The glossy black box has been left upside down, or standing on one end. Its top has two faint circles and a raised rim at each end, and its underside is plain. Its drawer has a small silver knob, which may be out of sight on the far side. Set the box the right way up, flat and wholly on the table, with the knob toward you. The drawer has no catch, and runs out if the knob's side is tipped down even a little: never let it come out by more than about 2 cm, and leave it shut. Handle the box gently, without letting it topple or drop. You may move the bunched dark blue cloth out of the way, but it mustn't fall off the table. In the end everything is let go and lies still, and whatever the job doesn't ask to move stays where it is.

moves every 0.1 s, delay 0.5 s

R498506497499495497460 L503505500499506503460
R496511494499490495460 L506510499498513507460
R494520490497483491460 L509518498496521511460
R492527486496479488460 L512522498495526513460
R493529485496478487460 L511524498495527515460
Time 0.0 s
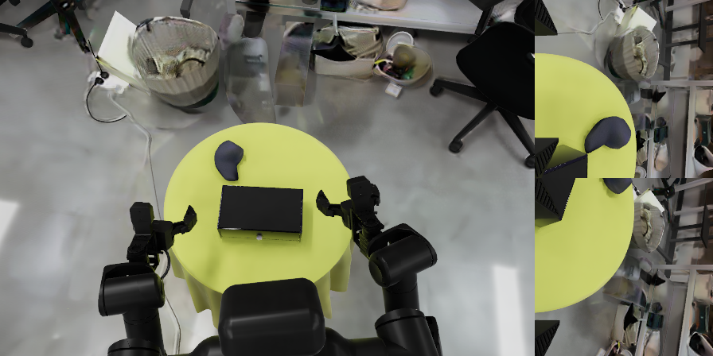C562 R542770390480558579597499525108e576762272 L426775378505559581600498496108e424768255

R493530484496478487460e555461509 L512524499495527515460
R494529485496478487460e548459514 L512524498494528515460
R494530484495478487465 L511524498495528515465
R493528486496478487477 L511523499495528515478
R493527486497478487491 L511525498495527515492
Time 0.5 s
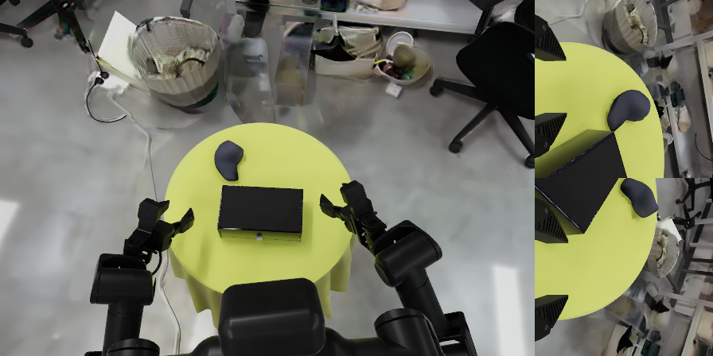C562 R538778385467564569584487552049e594753273 L431782378522566572590515459049e403761257

R494527486497478487500 L510523500496527515500
R494528486496477488500 L511523499495528515500
R494527487496478488500 L510522500495528515500
R494526488497478488500 L509522500495527515500
R493520490498482490500 L508518500496522512500
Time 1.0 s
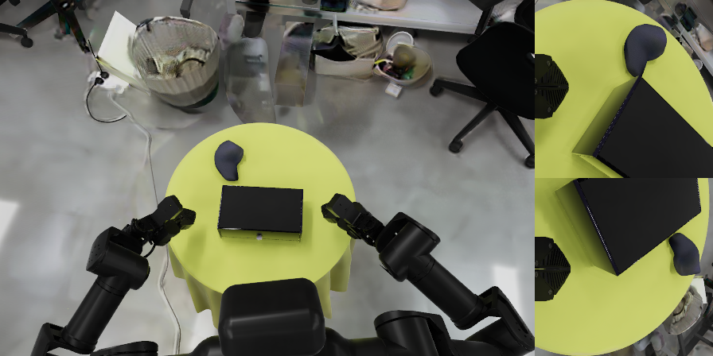C562 R534791378459576550553475581000e612737281 L438794377535579551553528420000e384746268

R496517492498487492500 L507514501497517509500
R497509496499493496500 L503507502499508505500
R498503499 L501502501
hold
hold
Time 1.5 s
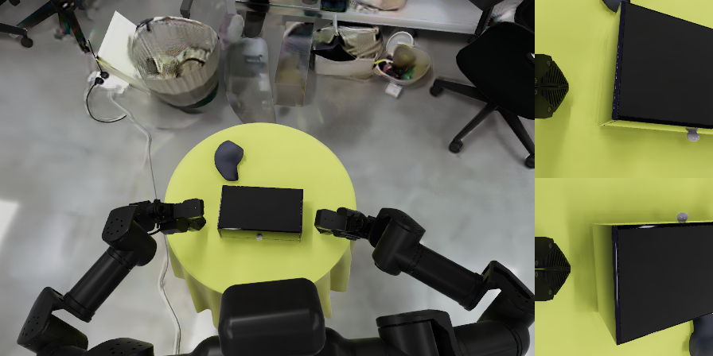C562 R530804371460587530513473596000e615729291 L443805375532591526502527404000e382739283

hold
hold
hold
hold
R491499500 L510499500
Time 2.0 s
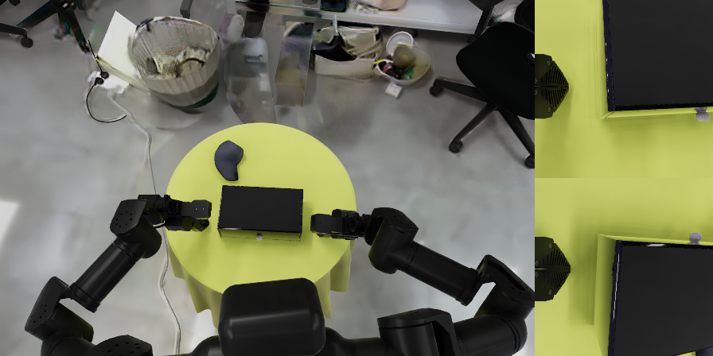C562 R529806370462588527506474596000e612730294 L444806376530593524494526404000e385739288

R482499500 L520498499
R478497500 L525497498499502499500
R481497500499499501500 L521498498
R482495499500498502500 L519497498500502498500
R481494498500498503500 L521497495500503497500
R480494496500497504500 L521497493500503497500
R475491495501496505500 L527496491499505496500
R476491494501496505500 L526496491499505495500
R477491493501496505500 L526496491499505495500
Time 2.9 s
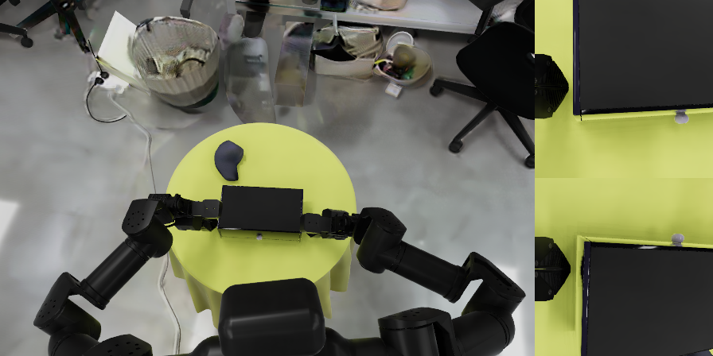C562 R521805370460588526506475597000e609733296 L453805375531592523493526404000e388740290

R477491493501496505500 L526496491499505495500
R477491493500496505500 L526496491499505496500
R477491493500496505500 L526496491499505496500
R477491493500496505500 L526496491499506495500
R477491493500496505500 L526496491500506495500
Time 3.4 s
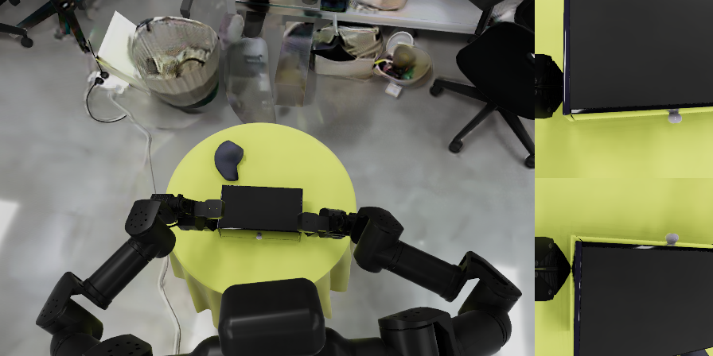C562 R521805371461588526506474596000e608734297 L453805375530592523494526404000e388741290

R477491493500496505500 L526496491500505495500
R477491493500496505500 L526496490499505496500
R477491493501496505500 L526496490499505496500
R477491493501496505500 L526496490499506496500
R477491492500496505500 L526496490499506495500
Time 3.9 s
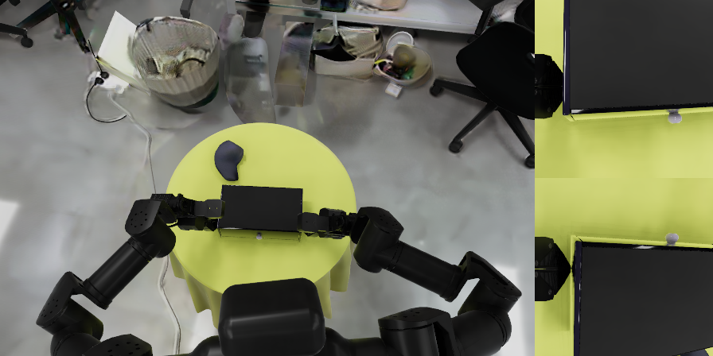C562 R521805371461588526506474596000e608734297 L453805375530592523493526404000e389741290

R477491492500496505500 L526496490499506495500
R477491492500496505500 L526496490499505495500
R477491492500496505500 L526496489499505495500
R477491492500496505500 L526496489499505496500
R476486492501496504500 L526490488499505495500
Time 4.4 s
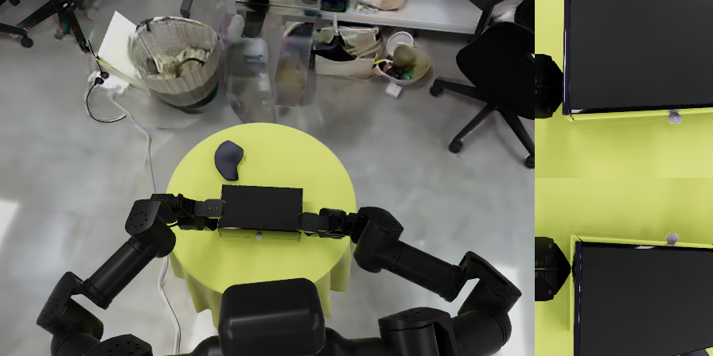C562 R521805371461588526506474596000e608734297 L453805376530592523494526404000e389741290

R476480492501496504500 L527484487500505495500
R475473491501494505500 L526477485500504495500
R476469491501493505500 L526474484500504495500
R475463488501492506500 L528468480500505494500
R476457490502493505500 L527462480500504494500
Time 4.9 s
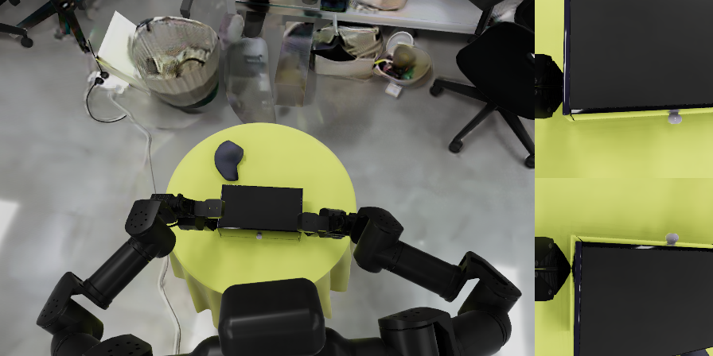C562 R521805371461588526507474596000e609733297 L453805375530592523494526404000e388741290

R477460488501493505500 L525466479500504494500
R478462486501492505500 L523468478500504494500
R479468486502491505500 L523474477500504493500
R481476486501492504500 L523480477500504493500
R481480484500492504500 L521485477499503494500
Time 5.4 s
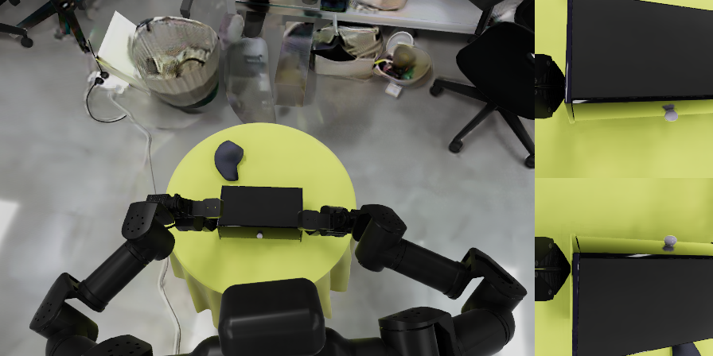C562 R521796369461589525504475597000e610730298 L453795371531592524498526403000e386739288

R487483490501494503500 L534479467499504492500
R486483491501494503500 L532481470500505493500
R479483484501492504500 L524486477500504494500
R485484487501493503500 L530483472500505493500
R481483483500491505500 L523485475500504494500
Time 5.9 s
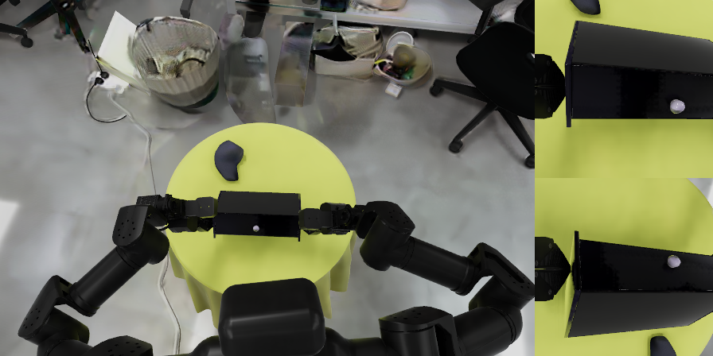C562 R519786364459588521497475597000e613726299 L452787367532591526503526404000e382737285

R480482482500491505500 L520485478500504495500
R481482481500491505500 L518486479500503495500
R480480482500492504500 L517484481500503495500
R474473478500490505500 L524477476500503494500
R477477485501492504500 L523481483501504496500
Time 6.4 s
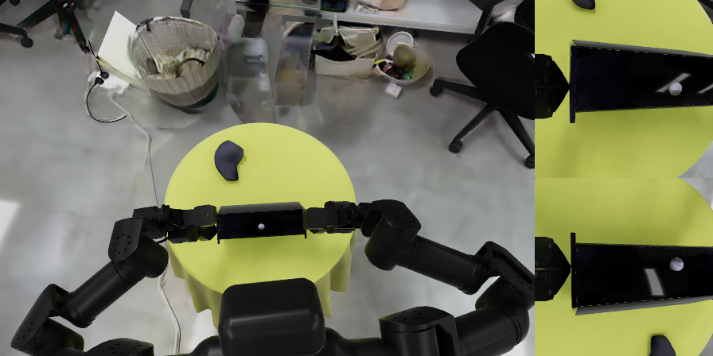C562 R522782364459589521495474597000e615723298 L455782359535590527508526404000e380738280

R461470475500488506500e496500507 L512491495
R465476482502491507500 L514494495500503498500
R480491489500495505500 L532491488500507495500e505503508
R484494489500495504500 L533492486500509495500e504502506
R479492485500493505500 L522493486500508496500
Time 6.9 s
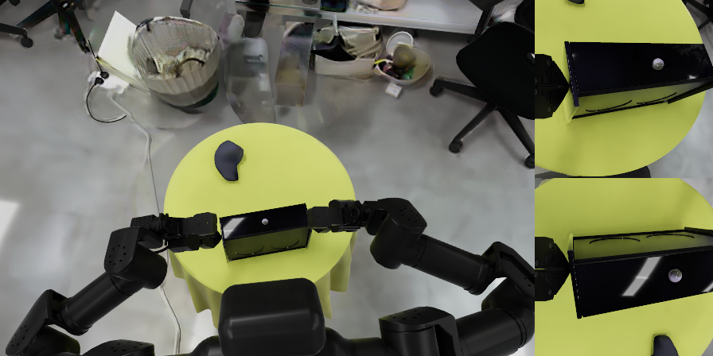C562 R525780363461590519493476597000e616721298 L458776353538588528510526404000e379737278

R477491484500493505500 L520494486500507496500
R477491485500493505500e496505504 L520494488500507496500
R477491486500493505500 L520494490500507497500
R477491486500493505500e495505505 L520494490501507497500
R476491486500493505500e495505506 L519495491501506497500
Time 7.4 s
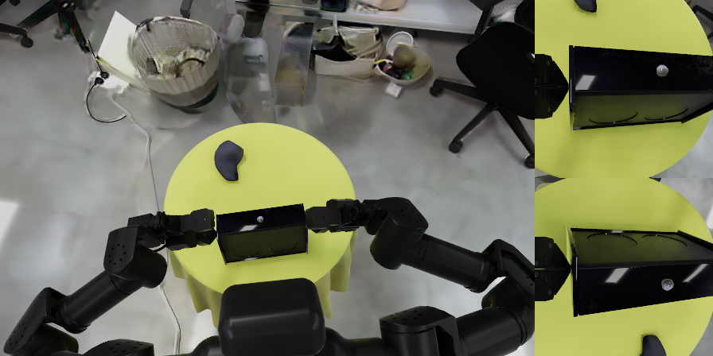C562 R523776362459589520491474596000e616720298 L455776355536589529513526404000e378736279

R476491487500493505500e495505506 L519495490500506497500
R476491487500493505500 L519494491500506497500
R476491487500494505500 L519494491500506497500
R476491487500494505500 L519495491501506497500
R476491487501493505500 L519495491501506497500
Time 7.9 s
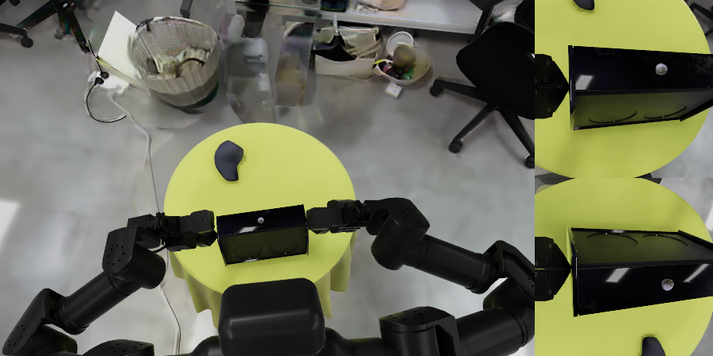C562 R523776361459589519491475596000e617719298 L455776354536589529512526404000e378736278

R476491487501493505500 L519495491500506497500
R476491487500493505500e495505505 L519494490500506497500
R476491486500493505500e495505506 L519495490500506496500
R476491487500494505500 L519495491500506496500
R476491488501494505500 L519495491501506497500
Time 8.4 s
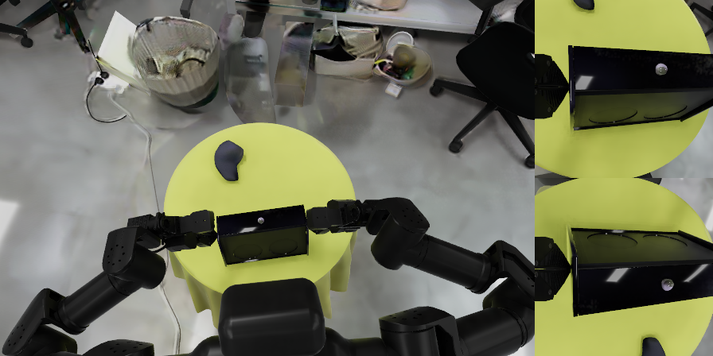C562 R523776362459589520491475596000e617719298 L455776354536589529512526404000e378736278

R476491487501494505500 L519495491500506497500
R476491487500493505500 L519495490500506497500
R476491486500493505500 L519495490500506497500
R476491487500493505500 L519495490500506497500
R476491487500493505500 L519495490500506497500
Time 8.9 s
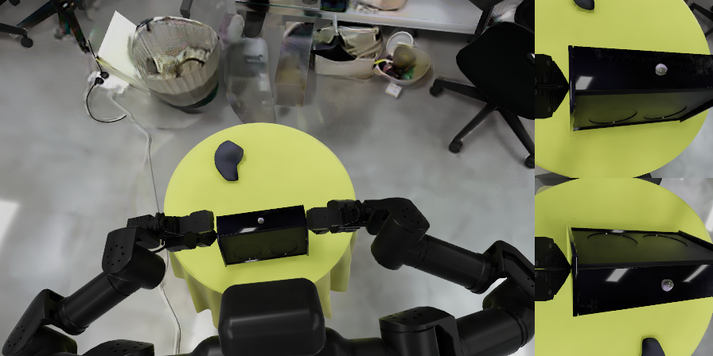C562 R523776362459589520491475596000e617720298 L455776354537588529512526404000e378736278

R477492486495493504500 L519494491495506497500
R479493486490494503500 L517494491490506496500
R481493489487495503500 L516493495487505495500
R482493489486495503500 L514493495486505496500
R483495490485495502500 L514495497485505496500
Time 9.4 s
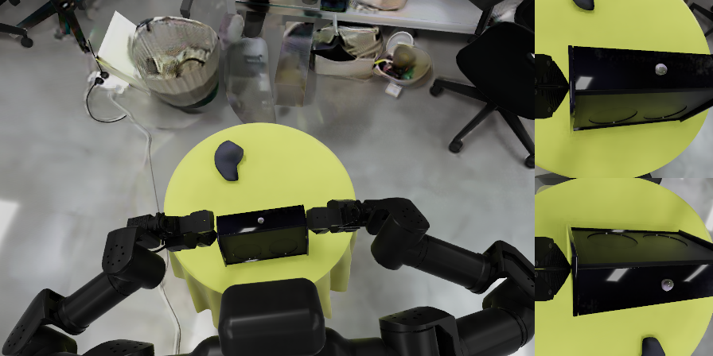C562 R523776361459589519491475596000e616720299 L455776354536589529512526404000e378736280

R484497491484495502500 L514497498485504496500
R483498499491495503500 L514499504490504497500
R482498505497496503500 L514499508495504497500
R481497508498496503500 L513500510493504496500e508491521
R481497509497495503500 L513499511489504496500e511487526
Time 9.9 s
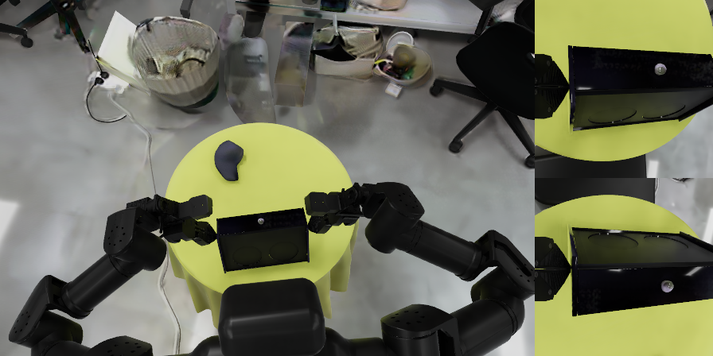C562 R523776359461592498490498599000e611721305 L455775353539592507511503401000e381734287

R480496511498495504500 L513499515491504497500
R480497512497495504500 L514500516493504497500
R480498513498495504500 L515501516495504496500
R479498514500496503500 L515501516496504496500e514489521
R479499513500496503500 L515502516497504496500e512488519
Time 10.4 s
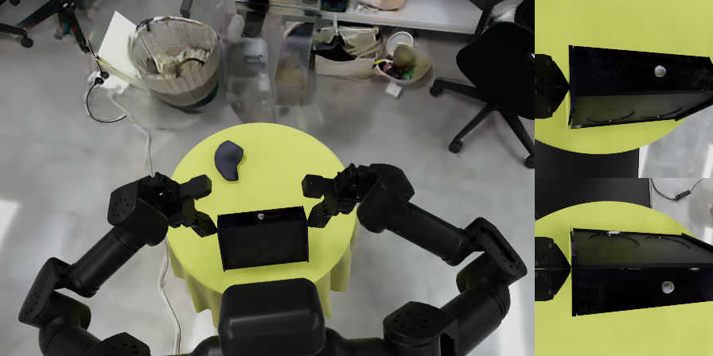C562 R522779366462592487490509599000e605722313 L455777360541591491511485402000e386730298

R478500513500495504500 L515502516499504497500
R479501512500495504500 L517503516500504497500
R478502511500495504500 L517504515500504496500
R473502512500495505500e482503512 L517505515500504496500
R469504512500495505500 L514507516499502497500e516494515
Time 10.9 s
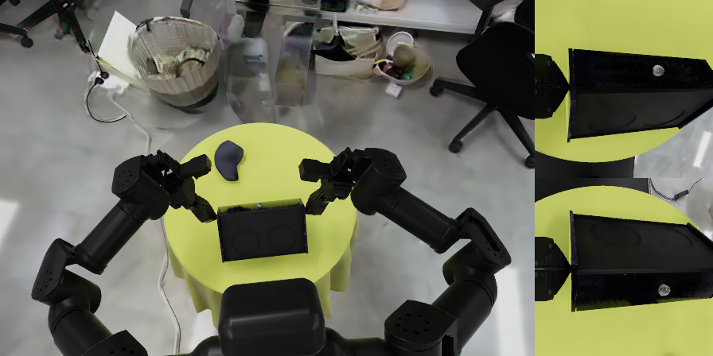C562 R521781376462591486490511599000e599723318 L454780371542589485511478403000e391727306

R474504508499495505500 L522507514500504496500e519494516
R473504509500495505500 L522506513500504496500
R473503507500495505500 L523506511500504496500
R473502504500495505500 L523504508500504495500
R473499501500495505500 L523501505500504495500
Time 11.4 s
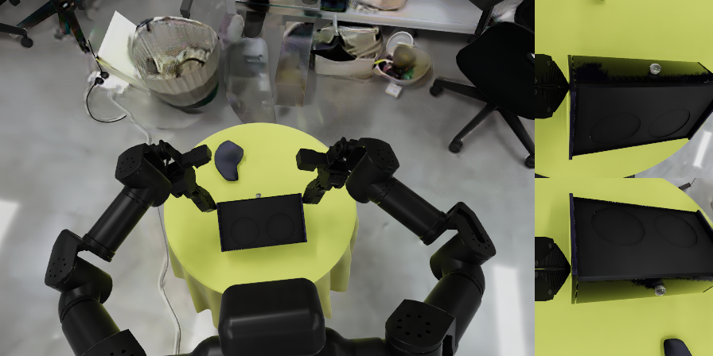C562 R521786385462592486490511599000e594724322 L453785380542589485511478403000e397725312

R473498499500495505500 L523500504500504495500
R474497498500495505500 L523499503501505495500
R474496497500495505500 L523498502501504495500
R474496497500495505500 L524497502501504496500
R474496497500495505500 L524498502501504496500e510495507
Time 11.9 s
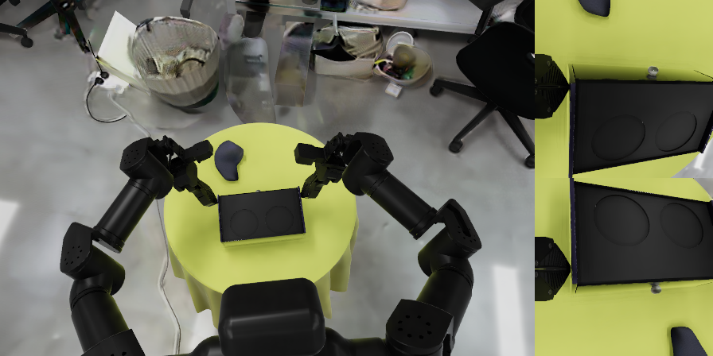C562 R520792391462591486490511599000e589725325 L452792386542589484512477403000e403724317

R474496497501495505500 L524498502501504496500e510495507
R473494496501495505500 L523495500500504495500
R474493494500495505500 L524493499500504495500
R474492493500495505500 L525492498501504495500
R474491493500495505500 L525492498501504495500
